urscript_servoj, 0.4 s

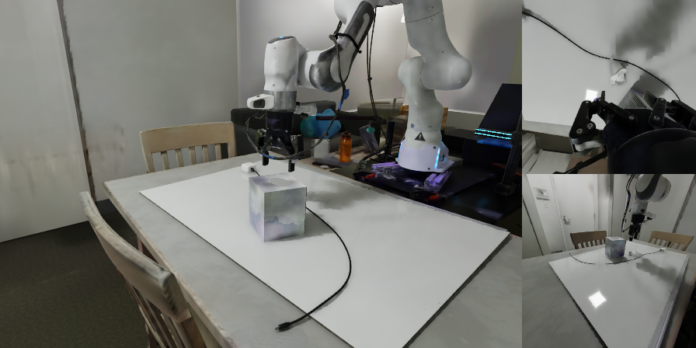R joints -11 24 4 -115 -2 140 -22, 606 -78 125, 2 0 -100, -25 97 -1, 87. Camera 1177 637 421, -55 -77 -32, -81 58 0
servoj([-0.2006, 0.4224, 0.0749, -2.0063, -0.0382, 2.4434, -0.3787])
rq_move(1)

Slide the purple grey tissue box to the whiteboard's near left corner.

servoj([-0.0854, 0.5093, 0.0084, -1.7273, 0.0079, 2.2366, 0.2715])
rq_move(0)
